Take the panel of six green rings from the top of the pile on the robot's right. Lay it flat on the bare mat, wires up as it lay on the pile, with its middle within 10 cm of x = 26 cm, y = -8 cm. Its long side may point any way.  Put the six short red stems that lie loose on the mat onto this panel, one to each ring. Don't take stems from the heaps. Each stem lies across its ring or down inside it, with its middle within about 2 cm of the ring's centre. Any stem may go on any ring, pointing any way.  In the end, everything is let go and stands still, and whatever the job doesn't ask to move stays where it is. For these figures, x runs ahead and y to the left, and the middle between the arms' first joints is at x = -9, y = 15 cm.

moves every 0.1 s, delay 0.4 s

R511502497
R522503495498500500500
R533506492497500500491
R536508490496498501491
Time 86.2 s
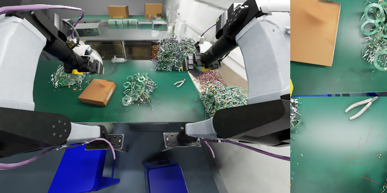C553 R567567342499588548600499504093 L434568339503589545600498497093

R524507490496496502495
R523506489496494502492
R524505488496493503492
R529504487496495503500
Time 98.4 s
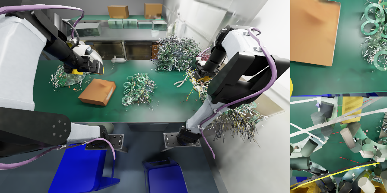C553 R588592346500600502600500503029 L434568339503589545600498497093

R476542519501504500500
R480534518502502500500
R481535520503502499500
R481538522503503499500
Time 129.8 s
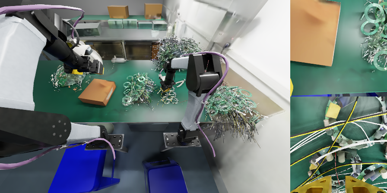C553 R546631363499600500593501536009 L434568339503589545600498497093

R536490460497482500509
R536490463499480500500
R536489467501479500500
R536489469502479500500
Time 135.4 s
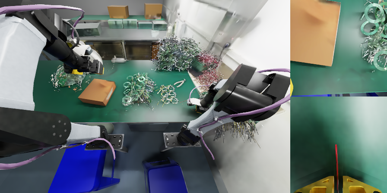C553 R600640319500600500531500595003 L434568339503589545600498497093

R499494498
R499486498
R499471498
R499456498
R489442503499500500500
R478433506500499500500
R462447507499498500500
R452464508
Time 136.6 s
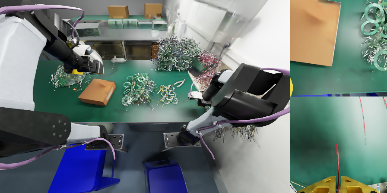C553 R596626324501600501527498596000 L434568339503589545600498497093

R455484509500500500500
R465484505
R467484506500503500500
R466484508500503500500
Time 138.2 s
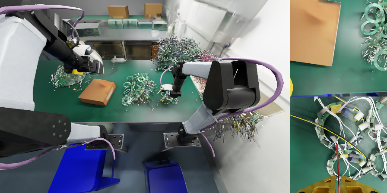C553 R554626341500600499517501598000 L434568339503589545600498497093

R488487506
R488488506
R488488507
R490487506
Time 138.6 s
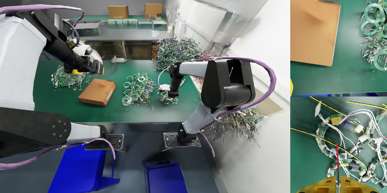C553 R551627341500600498517502598000 L434568339503589545600498497093

R493486506
R494485506503501500500
R495485506503500500500
R495485506
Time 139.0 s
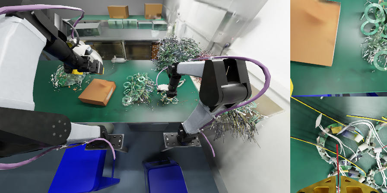C553 R548628342500600496516503599000 L434568339503589545600498497093

R495485505
R496488503
R498492498
R500495495
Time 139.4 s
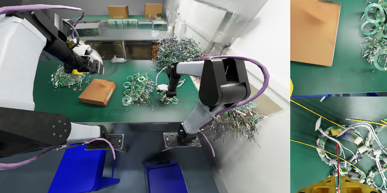C553 R548627342500600497517503599000 L434568339503589545600498497093

R501496495
R500496497
R500496499
R500496501
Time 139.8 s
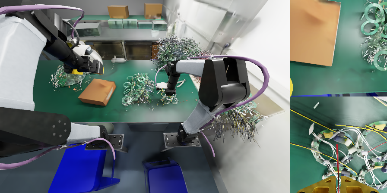C553 R546625344500600499517501599000 L434568339503589545600498497093

R500496502
R500497502
R500498501
hold
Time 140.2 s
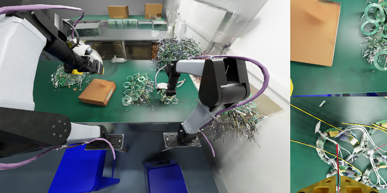C553 R547625343500600497517503599000 L434568339503589545600498497093

hold
hold
hold
R500512499
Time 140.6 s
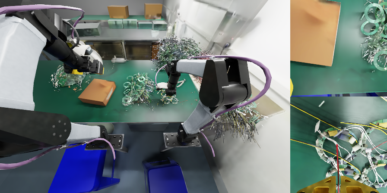C553 R546624343500600499517501599000 L434568339503589545600498497093

R501524498
R501532498
R500536499
R499532504
R499530505
R500525504
R500522501
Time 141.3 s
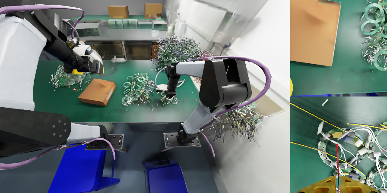C553 R547628342500600498517502599000 L434568339503589545600498497093

R500518500498500500510
R500518499498500500510
R501518498497500500506
R501518497
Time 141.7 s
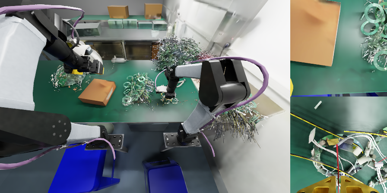C553 R547632343500600501517499599000 L434568339503589545600498497093

R501514497
R501508499
R500495501
R501486501
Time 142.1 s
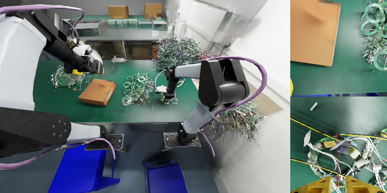C553 R547634343500600501517500599009 L434568339503589545600498497093

R501472500
R501458500
R514454497500499500500
R528456491500498500500
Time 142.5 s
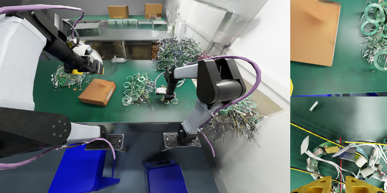C553 R547636343500600499517501599009 L434568339503589545600498497093

R531466486
R536475485498495500517
R537482486499493500517
R541486487500492500509
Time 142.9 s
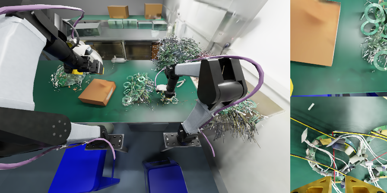C553 R548629344500600500517500599009 L434568339503589545600498497093

R543488485500492500500
R542491483499490500500
R540493482499490500500
R540495483499490500500
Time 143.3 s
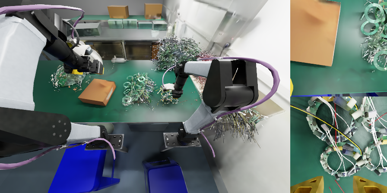C553 R560626342500600499517501599025 L434568339503589545600498497093

R540496483499490500500
R537497486500490500500
R529509488500491500500
R520520492500491500500
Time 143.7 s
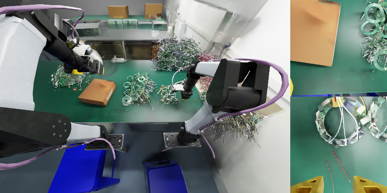C553 R574625340500600499513501599025 L434568339503589545600498497093

R512521495499493500500
R507521499500495500500
R505518502501497500500
R504514500
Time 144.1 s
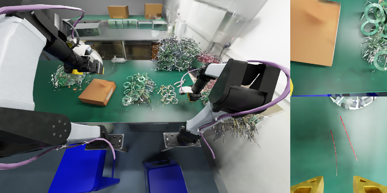C553 R586627336500600499509501600025 L434568339503589545600498497093

R503513500
R503511500
R502511499
R502510498
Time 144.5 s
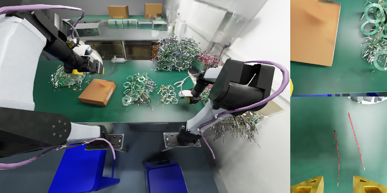C553 R588634335499600499504501600025 L434568339503589545600498497093

R502509498
R502508498
R502509498
R501509497
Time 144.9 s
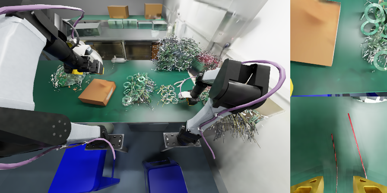C553 R588638335499600499504501600025 L434568339503589545600498497093

R501507497
R501506497
R501506497
R501506496
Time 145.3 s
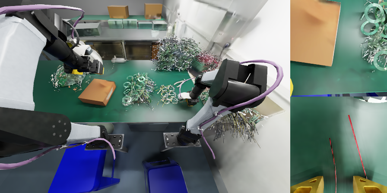C553 R588640335500600500504500600025 L434568339503589545600498497093

R501506496
R501506496
R501506496
R501506496
R501506496
R501506496
R501506496
R501506496
R501506496
R501506496499499501495
R501506496499499501495
R501506496499500500495
R500506496499500500495
R500506496498500501495
R500506496498500501495
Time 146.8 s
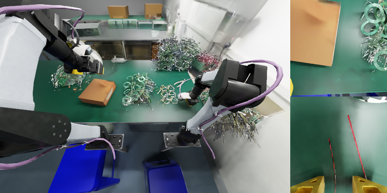C553 R588640335500600500504500600023 L434568339503589545600498497093

R500506496498500501495
R500506497499500501495
R501506497499500501495
R500506497499500501495
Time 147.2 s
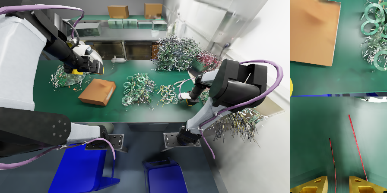C553 R588640335500600500504500600017 L434568339503589545600498497093

R500506497499500501495
R500504497499500501495
R500505497
R500504497
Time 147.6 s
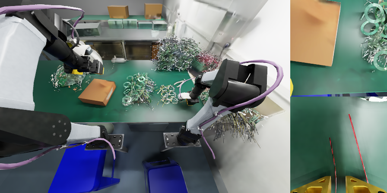C553 R588640335500600500504500600009 L434568339503589545600498497093

R500504497
R499504497
R500497497
R500491497
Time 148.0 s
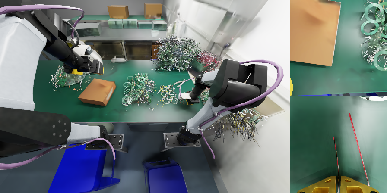C553 R588640335500600500504500600000 L434568339503589545600498497093

R500479497
R500467497
R498450498
R495436500500499500500
R480443502500497500500
R465457501499496501500
R457472499496496502500
R458480500497498502500
R464481503499500501500
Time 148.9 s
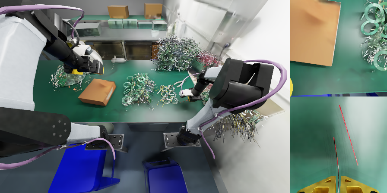C553 R589631338501600501503499600000 L434568339503589545600498497093

R469482504
R473483504500501500500
R483483502
R485485501
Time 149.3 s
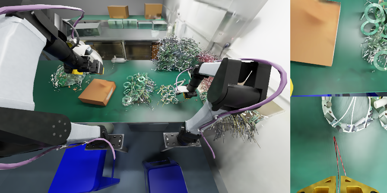C553 R578627340500600499496501600000 L434568339503589545600498497093

R487488500
R486489501
R488490501499501500500
R489491501
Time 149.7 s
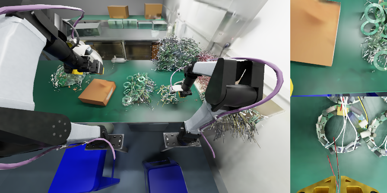C553 R570626342500600499494501600000 L434568339503589545600498497093

R489492502499500500500
R489492503
R491491503
R494490503
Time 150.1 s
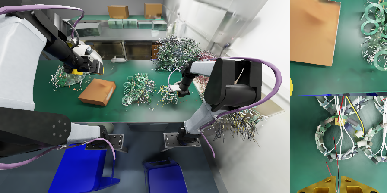C553 R567626343500600499494501600000 L434568339503589545600498497093

R496489503
R497488503
R497488503
R497489503
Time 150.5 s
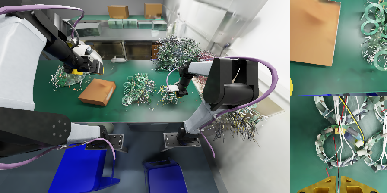C553 R565627343500600498493502600000 L434568339503589545600498497093

R497490501
R498494497
R499496495
R500497496
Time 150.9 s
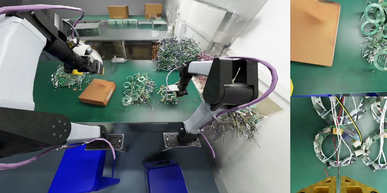C553 R565627344500600499494501600000 L434568339503589545600498497093

R500498498
R500498500
R500498501
R500498501
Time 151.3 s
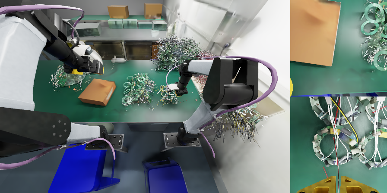C553 R564625344500600498494502600000 L434568339503589545600498497093

R500498501
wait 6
R500504500501492500500
R500509499501484500500
R500515499501477500500
R500520498501472500500
R500526499501478500500
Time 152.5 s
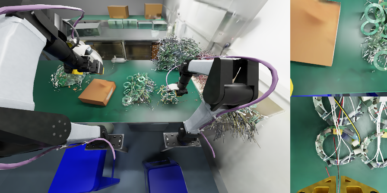C553 R564625343500600498494502600000 L434568339503589545600498497093

R500530501502485500500
R500529503502491500500
R500528503501494500500
R500523504501496500500
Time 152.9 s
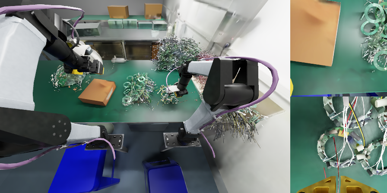C553 R564627342500600497477503597000 L434568339503589545600498497093

R500520502499497500500
R500519499498497501510
R500519498497497501510
R500518497497497501507
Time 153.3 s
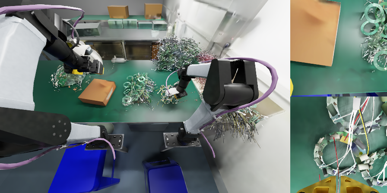C553 R564631343500600500470500595000 L434568339503589545600498497093

R500518497497498500500
R500515497498498500500
R500509499
R500496500
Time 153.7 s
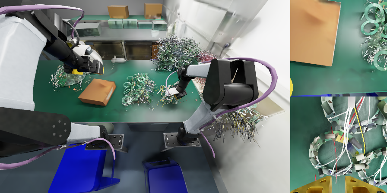C553 R564632344500600501469499595009 L434568339503589545600498497093

R500486501
R500473500
R501460500
R514456497500505500500
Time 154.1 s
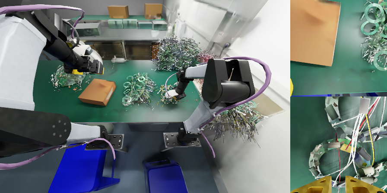C553 R564636343500600499467501594009 L434568339503589545600498497093

R526456492499509500500
R525466488498509501500
R531479486498511501517
R533490486499511501517
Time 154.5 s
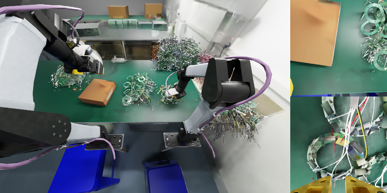C553 R564632344500600500467500594009 L434568339503589545600498497093

R534493487499512501509
R526506489500510501500
R516516492500506501500
R508517495500503501500
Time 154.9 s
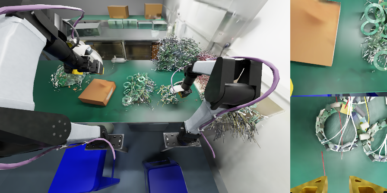C553 R573626344500600499476501597021 L434568339503589545600498497093

R505519499
R504518502
R503515501
R503512501
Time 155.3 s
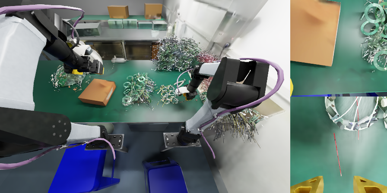C553 R581629340500600498485502599026 L434568339503589545600498497093

R503510502
R503510501
R502511499
R502509499
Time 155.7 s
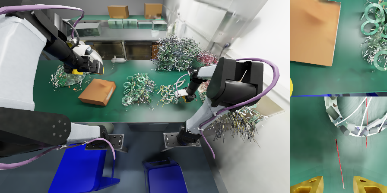C553 R581635340500600498485502599026 L434568339503589545600498497093

R502508499
R502508499
R502509499
R502507498
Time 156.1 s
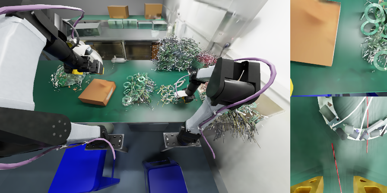C553 R581638340500600499485501599026 L434568339503589545600498497093

R502505498
R502505498
R502505498
R502505498
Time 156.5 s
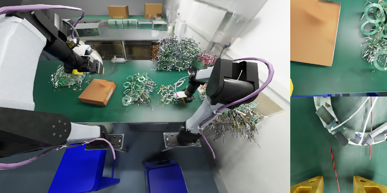C553 R581640341500600499485501599026 L434568339503589545600498497093

R502504498
R502504498
R502504498
R502505498
R502504499
R502504498
R502504498
R502505498
R502505498499503501495
R502504498500503501495
R502504498499503501495
R501504498499502500495
R501504498499502500495
R501504498499502500495
R501504498499502500495
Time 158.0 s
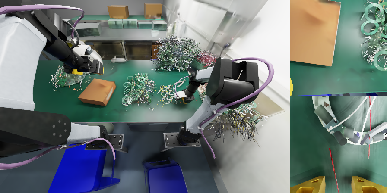C553 R581640341500600500485500599022 L434568339503589545600498497093

R501504498499502500495
R500504498499502500495
R500504498499502500495
R500504498499501500495
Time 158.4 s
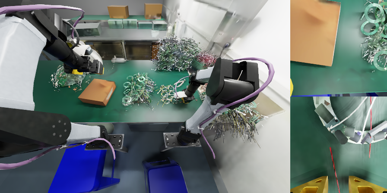C553 R582640341500600500485500599015 L434568339503589545600498497093

R500504498499501500495
R500504499499501501495
R499504498
R499504499
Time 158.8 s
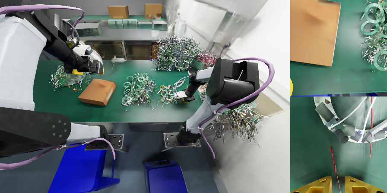C553 R582640341500600500486500599007 L434568339503589545600498497093

R499504499
R499498498499501501509
R499491498
R499479498
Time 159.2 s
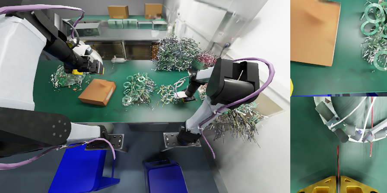C553 R582640341500600500486500599000 L434568339503589545600498497093

R499467498
R498450500
R496436503
R484443511500502500500
R472457515500503500500
R465472515498503501500
R464484515497504501500
R470490516496506501500
